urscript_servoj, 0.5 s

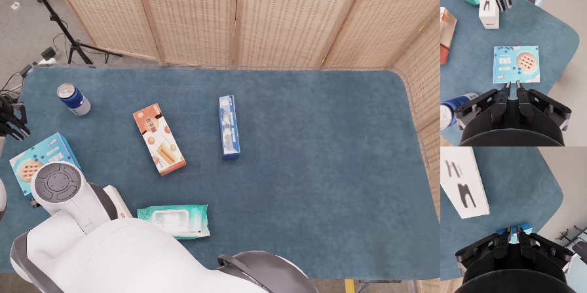R joints 47 40 17 -101 10 166 147, 347 434 122, 4 49 -87, -61 70 36, 14. L joints 20 41 21 -86 -15 104 137, 505 611 120, -27 -22 -94, -67 74 1, 14. Camera 262 -13 864, 35 5 -94, 13 -99 0
servoj([0.8247, 0.6999, 0.2966, -1.7568, 0.1678, 2.8968, 2.5583]) # right
rq_move(213) # right
servoj([0.3415, 0.7227, 0.3691, -1.4939, -0.2566, 1.8095, 2.3955]) # left
rq_move(212) # left

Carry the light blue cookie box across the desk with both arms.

servoj([0.9595, 0.8772, 0.1836, -1.5015, 0.2097, 2.8906, 2.6281]) # right
servoj([0.4076, 0.8828, 0.3473, -1.2600, -0.2546, 1.6907, 2.4665]) # left
